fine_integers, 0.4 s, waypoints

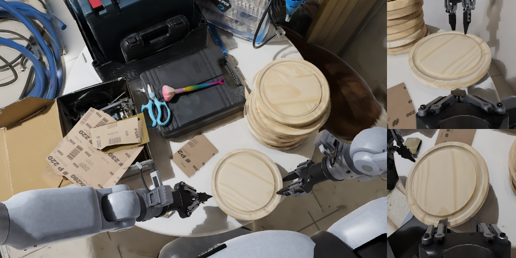R 164 -282 64, 12 47 -88, 53 -78 -34, 46. L 227 -88 55, -18 -73 -66, -97 24 0, 0. Camera 129 13 1021, 29 -15 -94, -44 -90 0
16364,-28213,6441,-25907,-7078,-3431,4642,22729,-8845,5480,14746,-18765,6697,0

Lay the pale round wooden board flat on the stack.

16879,-26920,12544,-25654,-7082,-3553,4482,23119,-8713,11590,14639,-18698,6774,0
